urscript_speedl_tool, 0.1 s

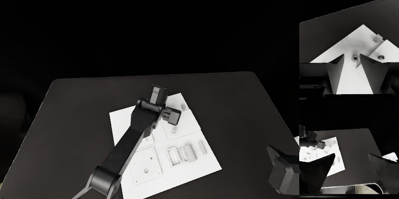R 303 323 69, 2 65 76, 100 2 -5, 86. L 32 555 307, 24 78 57, 92 0 -39, 40. Camera 605, -3 84 55, 100 3 0

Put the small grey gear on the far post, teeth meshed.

speedl(in_tool([0.000, 0.000, 0.000, 0.00, 0.00, 0.00]), a=5) # right
rq_move(0) # right
speedl(in_tool([-0.003, 0.023, 0.003, -0.03, -0.08, 0.02]), a=5) # left
rq_move(136) # left
